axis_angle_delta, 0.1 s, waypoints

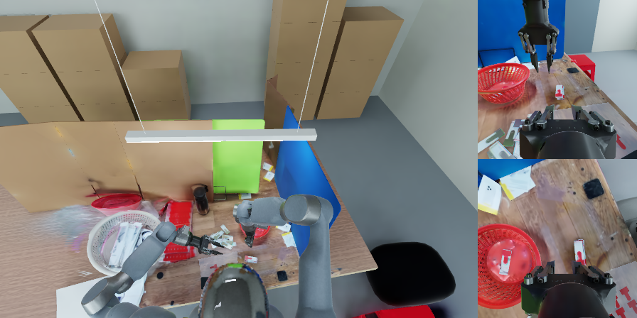R 451 -56 92, -4 -9 -100, -98 21 2, 31. L 410 93 90, -8 -88 -47, -100 9 0, 33. Camera -73 -11 1296, 68 3 -73, 4 -100 0

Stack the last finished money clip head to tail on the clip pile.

right position: 3.7 -0.4 1.1; rotation: 0.24 -0.46 -0.86 2.9; gripper: 3.1
left position: 0.0 -0.1 0.1; rotation: -0.83 0.02 0.55 0.2; gripper: 3.4
